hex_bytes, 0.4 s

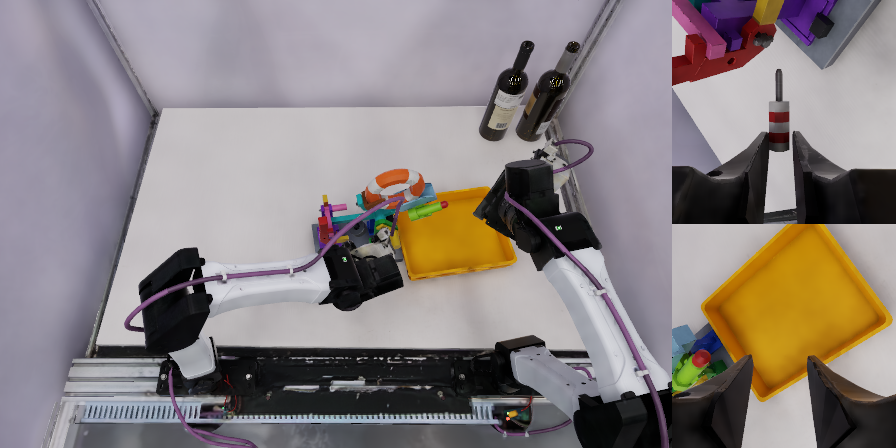R 283 745 442, 12 68 72, 85 31 -44, 41. L -56 838 371, -14 71 69, 48 66 -58, 13. Camera 970, -2 87 49, 100 3 0

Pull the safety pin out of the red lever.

80080080080080080081384E7B67F98027FFBBFFFF
